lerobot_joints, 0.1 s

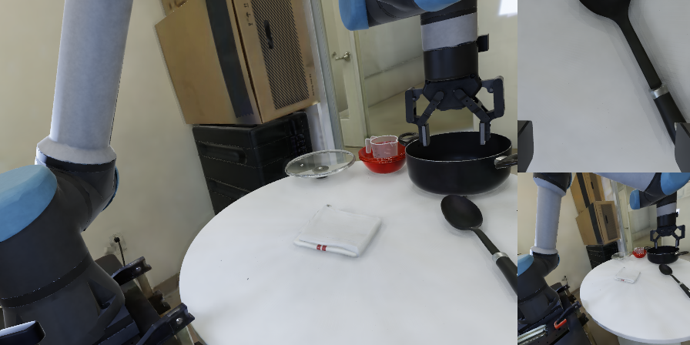R joints -215 -60 89 -119 -90 -49, 617 -265 234, 0 0 -100, 25 -97 0, 76. Camera 47 -517 438, 52 79 -32, 77 -59 -23
{"j1.pos": -214.7, "j2.pos": -59.5, "j3.pos": 88.5, "j4.pos": -118.9, "j5.pos": -90.2, "j6.pos": -49.4, "grip.pos": 89}

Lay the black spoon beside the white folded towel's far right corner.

{"j1.pos": -216.8, "j2.pos": -53.4, "j3.pos": 88.4, "j4.pos": -125.0, "j5.pos": -90.2, "j6.pos": -68.0, "grip.pos": 56}
